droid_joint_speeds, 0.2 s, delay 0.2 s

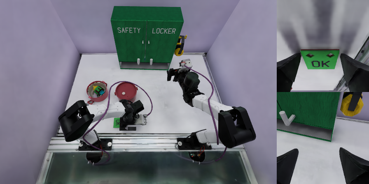R joints 15 79 38 38 3 -1, 424 -197 196, 97 21 -9, 22 -98 1, 81. L joints -57 90 48 -47 -1 34, 133 137 13, 0 1 -100, -100 1 0, 80. Camera -107 37 850, 49 0 -87, -1 -100 0

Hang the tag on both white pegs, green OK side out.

[0.00, 0.00, 0.00, 0.00, 0.00, 0.00, 0.01, -0.02, 0.01, 0.04, -0.05, -0.01, 0.01, 0.50]
